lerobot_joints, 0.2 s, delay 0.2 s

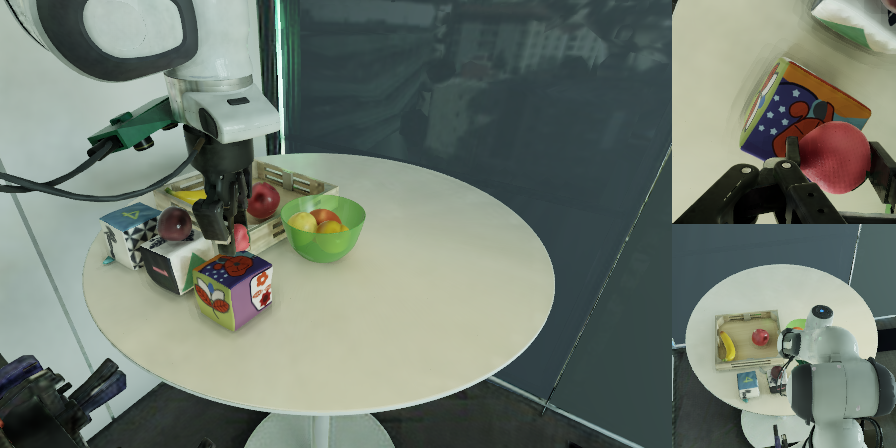R joints 3 -8 -12 -151 6 148 48, 439 -60 120, 8 7 -99, 87 48 10, 48. Camera 156 -412 387, 73 48 -49, 56 -83 3
{"j1.pos": 2.9, "j2.pos": -7.8, "j3.pos": -12.1, "j4.pos": -151.0, "j5.pos": 6.0, "j6.pos": 147.5, "j7.pos": 48.2, "grip.pos": 55}

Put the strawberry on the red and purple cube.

{"j1.pos": 3.3, "j2.pos": -8.0, "j3.pos": -12.6, "j4.pos": -154.3, "j5.pos": 8.2, "j6.pos": 152.4, "j7.pos": 44.1, "grip.pos": 9}
